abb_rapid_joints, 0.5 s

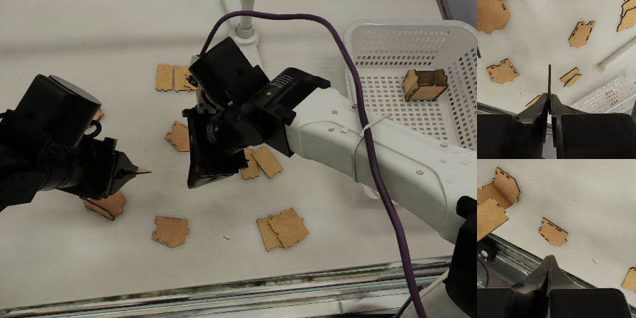R joints 44 103 76 -39 -18 35, 232 16 102, 5 48 -87, 23 -86 -46, 0. L joints -34 72 51 -45 -2 -106, 236 113 129, 37 -21 -91, 87 -26 41, 2. Camera 21 5 719, 37 -9 -93, -2 -100 9
T_ROB_R: MoveAbsJ [43.6,103.1,75.8,-39.2,-18.1,34.6], vmax, fine, tool0;
T_ROB_R: g_MoveTo 0.0;
T_ROB_L: MoveAbsJ [-34.5,71.7,51.5,-44.6,-2.3,-106.1], vmax, fine, tool0;
T_ROB_L: g_MoveTo 2.4;

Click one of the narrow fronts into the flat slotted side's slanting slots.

T_ROB_R: MoveAbsJ [49.7,93.2,57.5,-6.1,-15.8,21.4], vmax, fine, tool0;
T_ROB_L: MoveAbsJ [-23.7,88.0,70.3,-70.1,-0.1,-101.6], vmax, fine, tool0;
T_ROB_L: g_MoveTo 0.0;
